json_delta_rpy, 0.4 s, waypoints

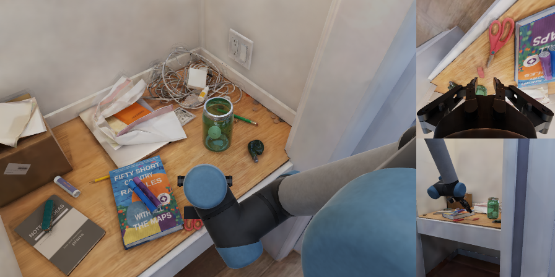R 552 215 78, 53 -17 -83, 31 95 1, 40. Camera 145 342 759, 61 -20 -76, -32 -95 0

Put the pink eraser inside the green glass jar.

{"arm": {"position": {"x": 25.4, "y": -28.2, "z": -54.9}, "rotation": {"roll": -0.8, "pitch": -0.9, "yaw": 6.4}}}
